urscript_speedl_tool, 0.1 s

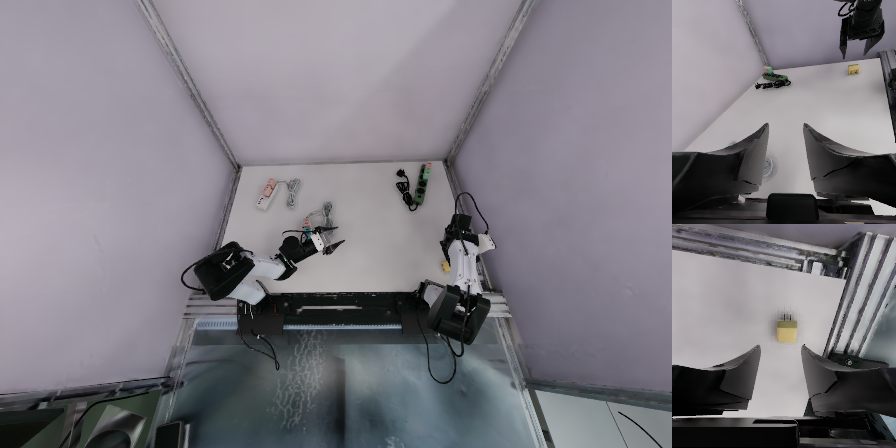R 419 865 344, 54 84 10, 16 1 -99, 59. L -19 789 414, 89 -7 44, 44 31 -84, 47. Camera 958, -3 86 50, 100 4 0

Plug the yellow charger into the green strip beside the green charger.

speedl(in_tool([0.000, 0.000, 0.000, 0.00, 0.00, 0.00]), a=5) # right
rq_move(71) # right
speedl(in_tool([0.000, 0.000, 0.000, 0.00, 0.00, 0.00]), a=5) # left
rq_move(106) # left
